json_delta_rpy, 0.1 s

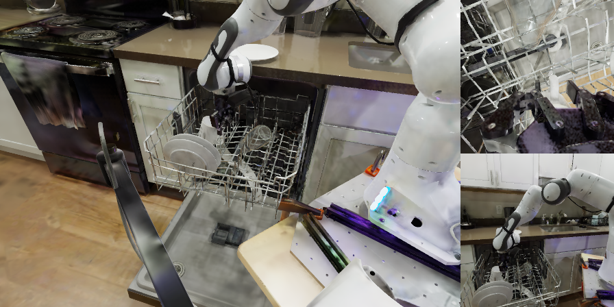R 668 42 -233, -6 4 -100, -32 95 6, 44. Camera -160 548 387, 67 -43 -61, -54 -84 0

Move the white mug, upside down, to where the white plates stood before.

{"arm": {"position": {"x": 0.1, "y": -0.1, "z": -2.2}, "grip": 0.53}}
